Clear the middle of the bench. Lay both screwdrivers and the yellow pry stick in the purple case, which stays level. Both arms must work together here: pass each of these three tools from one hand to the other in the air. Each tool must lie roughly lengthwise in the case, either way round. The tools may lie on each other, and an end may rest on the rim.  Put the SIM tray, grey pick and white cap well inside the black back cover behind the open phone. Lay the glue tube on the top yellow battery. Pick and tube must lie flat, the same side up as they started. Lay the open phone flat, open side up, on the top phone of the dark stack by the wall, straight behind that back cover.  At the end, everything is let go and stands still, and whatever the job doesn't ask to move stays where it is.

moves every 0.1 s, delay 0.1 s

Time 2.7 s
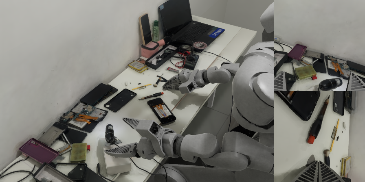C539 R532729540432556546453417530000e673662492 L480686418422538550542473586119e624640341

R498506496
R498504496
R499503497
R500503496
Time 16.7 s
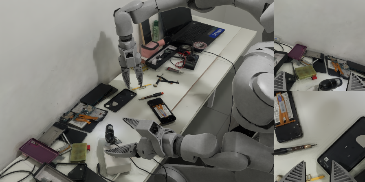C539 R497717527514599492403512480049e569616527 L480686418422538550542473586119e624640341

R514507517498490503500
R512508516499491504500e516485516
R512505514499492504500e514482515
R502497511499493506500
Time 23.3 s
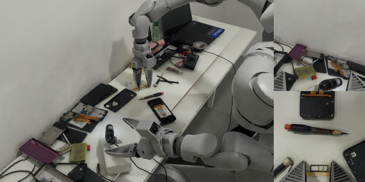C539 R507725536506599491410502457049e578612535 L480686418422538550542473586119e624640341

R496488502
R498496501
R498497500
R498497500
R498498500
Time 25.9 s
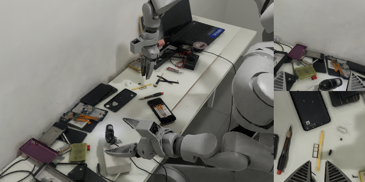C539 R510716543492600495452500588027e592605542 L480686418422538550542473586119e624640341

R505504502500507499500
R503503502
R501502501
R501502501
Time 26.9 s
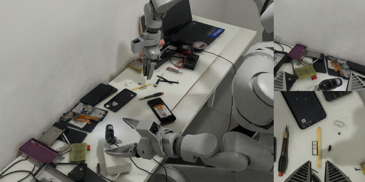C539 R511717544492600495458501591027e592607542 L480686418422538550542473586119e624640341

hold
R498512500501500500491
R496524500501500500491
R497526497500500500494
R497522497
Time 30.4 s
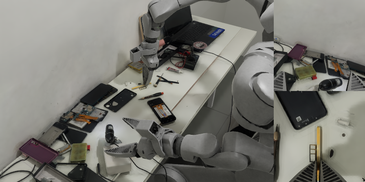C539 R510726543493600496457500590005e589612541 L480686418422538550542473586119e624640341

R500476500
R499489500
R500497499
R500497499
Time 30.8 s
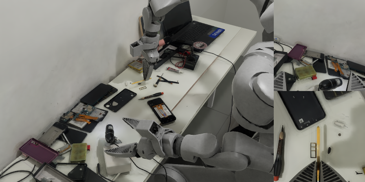C539 R510721544493600497457500590005e590609542 L480686418422538550542473586119e624640341

R500497499
R500497499
hold
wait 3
R495496491495505501496 L489500509503503497460
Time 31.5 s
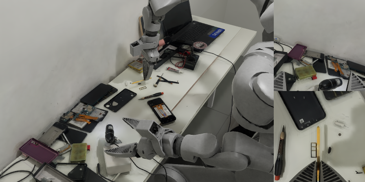C539 R510721544493600496458500591005e590609542 L480686418422538550542473586119e622644341

R490492481491510501496 L479501517506505494460
R490493480490513501496 L472496526509506493460e448563507
R491494480490513500496 L470493527509507494465e439559506
R492495480490513500496 L470496526508508494474
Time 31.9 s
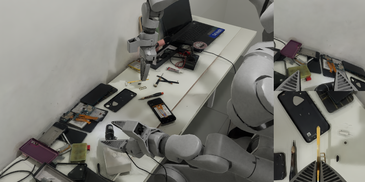C539 R505716535489598483473513595005e588610541 L472687424431541559545460580046e608660344

R490494480490512500496 L470496526508507494494
R492496481491512500496 L471495525508506494500e438535513
R492496482491511500496 L473495524508506494500e441524507
R494497483491511500496e499499500 L474498520506506494500
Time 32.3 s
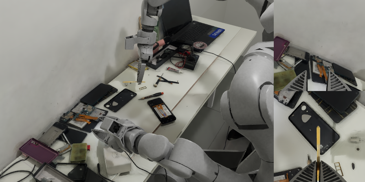C539 R501712526484595472488527596005e587612540 L462687433441540570547447570039e584675349

R492496484491511500496e500497500 L475498521506506494500
R485490485492512501496 L476497526506507493500e444505494
R484489481490513501496 L476499527505507492500
R487491475487516500496 L477501533504508491500
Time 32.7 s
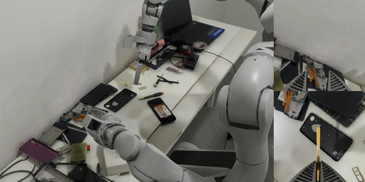C539 R496707517478589461504541591005e588613540 L453687443452540578547436561039e561679349

R487491473486518500496 L480500541504510489500e432489496
R485492474486519501496 L489501544501510488500e433486500
R484491473486518501496 L493501542499509489500
R485491474486518501496 L508500545495509490500
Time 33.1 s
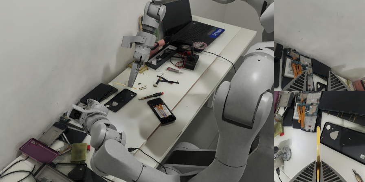C539 R489701503465579450525560576005e593616542 L451688462472544585543426552039e537674349

R486493475487517501496 L520499547492509491500e447474499
R491497481490514500496 L526500546490508492500e448468496
R494499486492510500496 L526504541488507492500
R497502494496505499496 L526504541489507493500
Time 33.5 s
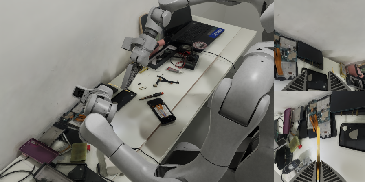C539 R484697494454570445537571560005e600619544 L466691482492558581540427556039e518666352

R500505500 L525502543491506494500e458473523
R501505501 L517505534496503497500e472479513
R502504501 L503509520498500500500
R502504500 L504514514
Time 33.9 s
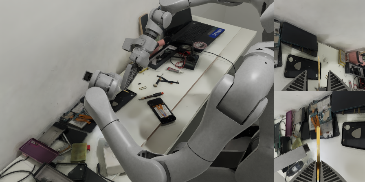C539 R484697494454570445538571559005e601620544 L474695495500565576540430559039e507659359

R502504500 L506511513
R501503500 L505508510e493490495
R500502501 L505508507e490485491
L495502500500499501461
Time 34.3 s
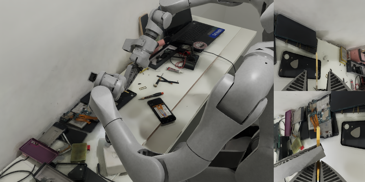C539 R484698494454570445539571559005e601620544 L477699500501565576539429559039e506658360

L496499500500499501461
L498498500500499500481e495492495
L498499500e495492495
L497498499
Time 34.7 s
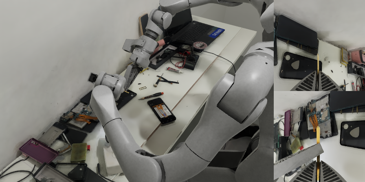C539 R484698494454570445539571559005e601620544 L477699500500565576539430559002e504655358

L498498500
hold
hold
hold
hold
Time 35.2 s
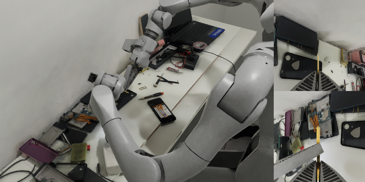C539 R484698494454570445539571558005e601620544 L477699500500565576539430559002e504654357

hold
hold
R501501500500500500518
R501500500500500500518
R501500500501500500514
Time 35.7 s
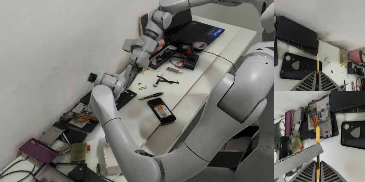C539 R484698494454570446539571559018e601620544 L476699500500565576539430560002e503654357

Le492487494
R501496502 L500502499e491485492
R502494505 L494502496
R507489512501502499513 L494507492499501501498
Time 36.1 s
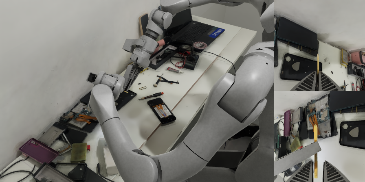C539 R485698495454570446539571559020e603619544 L476699499500564577539430559002e502650355

R511485519502503498513 L490510487
R506498531509511494508 L474507469493500504498
R500513540516517489500 L462503455488500507498e485464484
R496517543518520488500 L454498450487500509498e482456484
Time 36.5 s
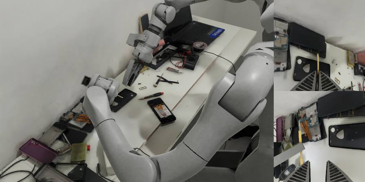C539 R488699507455581462554559560031e605616545 L467700489497570571543436564002e499644352

R495516542518520488500e490499499 L449496447487500509498
R496518539518520488500e480503496 L450498448486500509498
R498523536517520487500 L451500450486500509498
R498523535517520487500 L450502453487500508498e488465500
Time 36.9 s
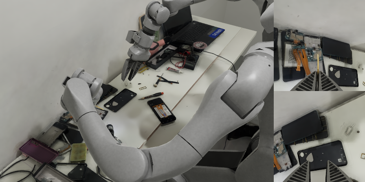C539 R487707526465594497579531553031e598614543 L448700469487581557549455574002e494630349

R497522536517520487500 L447505454486500508498e487465504
R497520532515517489500 L441504456487499508498
R493511530515515491500 L442507460487500508498
R490503523512511494500 L446515464487500507498
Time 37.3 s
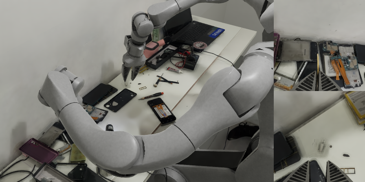C539 R489718540485596524594506534031e583612538 L425704451477589540553477582002e489620352

R488498516509507496500 L448517469487500506498e486481526
R494499507504504498500 L454517474489500504498e487479527
R498498501 L454508478491500505498
R500498499 L467507484493500504498
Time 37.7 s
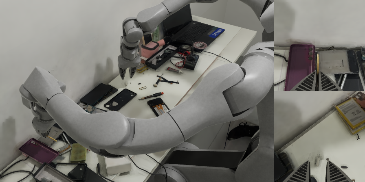C539 R486718544489594533596501529031e574608533 L406712438470592524554496584002e485615362

R500498499 L479507490495500502498
R500498499 L490504495
R500498499 L498501498e498493503
L501502498e499494499
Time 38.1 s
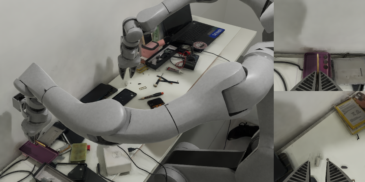C539 R486717544489594533596501528031e574608533 L401714436469593520554501584002e483613367

L498499499
L499499499
hold
hold
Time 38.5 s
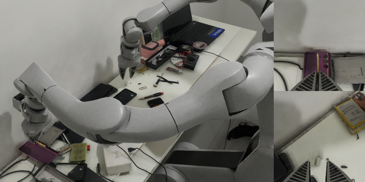C539 R486717544489594533596501528031e574608533 L400713435468593520554501584002e483612367

hold
hold
hold
R498511506500500500491 L500507500
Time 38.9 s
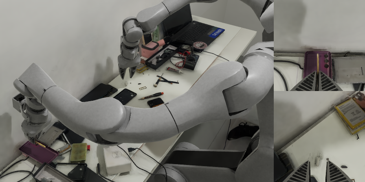C539 R486717544489594532596501528031e574609532 L400713435468593520554500584002e483612367

R497521512500500500491 L500514500
R499526510500500499494 L500519498
R502526507e501528496 L501521498
R502520503e503525497 L501518498
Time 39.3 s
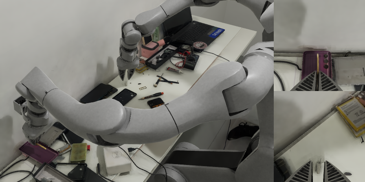C539 R483723548488594533596502528022e573613531 L400718436468593521554500584002e483613368

R508519501 L501515498e499499501
R505512500 L501511497e499496501
R501506500 L497502499
R500505500 L497500499501500501514
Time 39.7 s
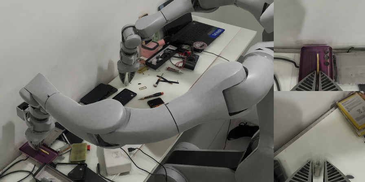C539 R485728548490594533596501527022e573618531 L401723436469593520554500584002e483613368

R500504500 L500501500500501500509
R500504500 L500502498499500500507
R500504500 L500501498
R500504500e503507500 L500494498
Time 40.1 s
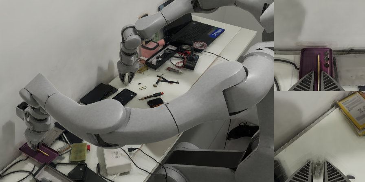C539 R485728549490594533596501527022e573619530 L400723436468593520554500584011e483612368

R501504500e503507500 L501487498
R504506500 L502464497e500481491
R503505500 L503446496e500473488
R502503500 L497458496
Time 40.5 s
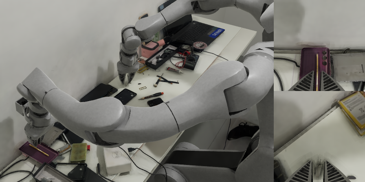C539 R484729548489594532596501528022e574620530 L402711436469593520554500584011e483609366

R501502501 L496483497
R501502501 L499499498
R501502500
L500501498
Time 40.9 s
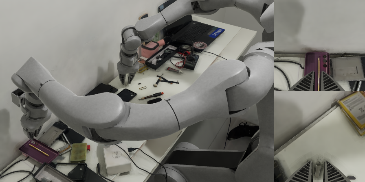C539 R485729548489594533596501528022e574620530 L401707435468593521554500584011e483606365

L500501498
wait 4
R500501500500500500492
R500501500500500500492
R499501500500499500489
R499501499500499501494
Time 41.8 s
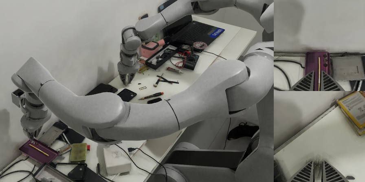C539 R485729549490594533596501528011e574621530 L401707435468593520554500584011e483606365

R500501499500500500495
R501501500
R501497500
R501493499
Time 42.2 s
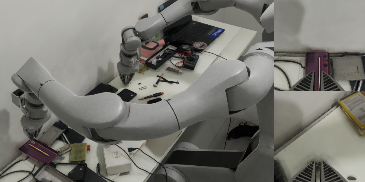C539 R485729548489594533596501528008e574619530 L401707435468593520554500584011e483606365

R500479500
R499466502
R496473504
R496486504
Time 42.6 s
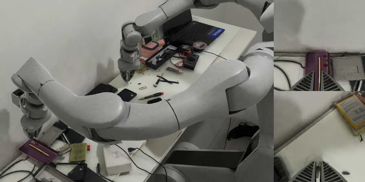C539 R485721548490594532596501528008e573614531 L401707435468593520554500584011e483606365

R499496502
R500498502
R500498502
R500498502
R500498501
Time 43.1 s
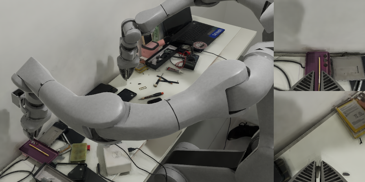C539 R485721548490594532596501528008e574612532 L401707435468593520554500584011e483606365

hold
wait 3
R499500487500493500500
R499499474500486500500
R497498458500477501500
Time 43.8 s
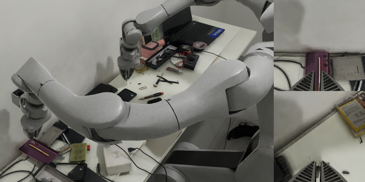C539 R485721543487594532593501536008e574611533 L401707435468593520554500584011e483606365

R496497449500472501500
R497505453500477500500e503499502
R498513462500483500500e498506498
R500518474499491499500
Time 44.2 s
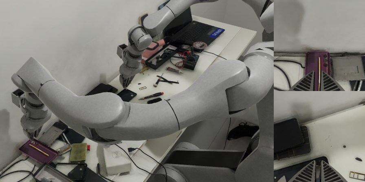C539 R483722527477593527578501563008e576609534 L401707435468593520554500584011e483606365

R501518484499496499500
R500514493
R500511496
R499506497500499500511
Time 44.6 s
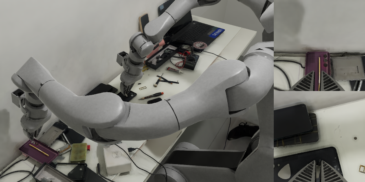C539 R484727523477594525576501565008e575611533 L401707435468593520554500584011e483606365

R499503498500499500511
R500502499500499500508e497495499
Re497495499
R496497499
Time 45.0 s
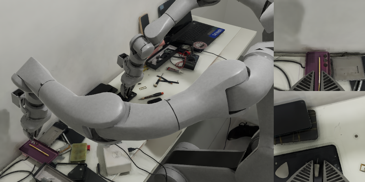C539 R485728523477594525575501566017e574611533 L401707435468593520554500584011e483606365

R497498499
hold
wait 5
R501495498
R502491497
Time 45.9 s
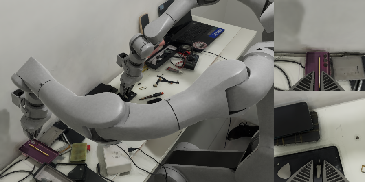C539 R484727522477594525575501566017e575609533 L401707435468593520554500584011e483606365

R511483496500495500518
R518476496500489500518
R527481500500480499510
R531488503500473498500
